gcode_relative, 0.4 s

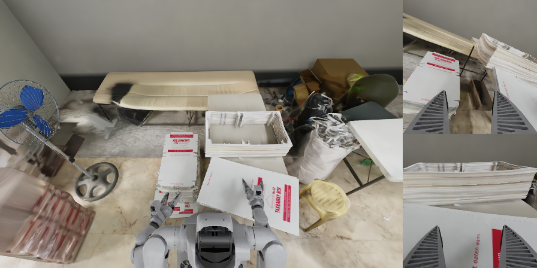R 397 -289 93, 89 -10 -44, -11 -99 1, 119. L 296 251 108, 86 -29 -41, -12 -91 40, 93. Camera -115 25 1262, 63 3 -78, 2 -100 -3

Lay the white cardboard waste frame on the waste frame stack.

T1 G91 G1 X50.3 Y-15.2 Z-7.4 A0.6 B3.1 C-4.9 S118.5
T2 G91 G1 X-33.6 Y-13.0 Z-19.1 A-18.6 B6.0 C-8.0 S73.3
